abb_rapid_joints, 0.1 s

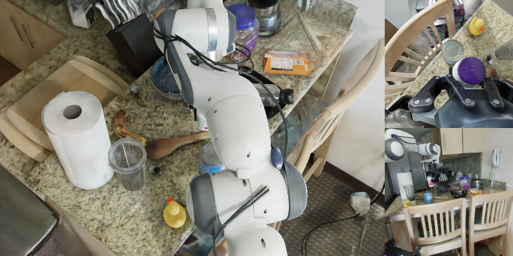R joints -7 27 1 -67 3 69 6, 571 -39 196, -42 8 -90, 21 98 -1, 51. Camera -87 154 1124, 56 -13 -82, -23 -97 0
MoveAbsJ [-6.5,26.6,1.3,-67.2,2.8,69.3,6.1], vmax, fine, tool0;
g_MoveTo 50.6;

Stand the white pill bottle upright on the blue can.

MoveAbsJ [-7.2,24.2,1.2,-70.2,4.2,70.7,5.7], vmax, fine, tool0;
g_MoveTo 10.3;
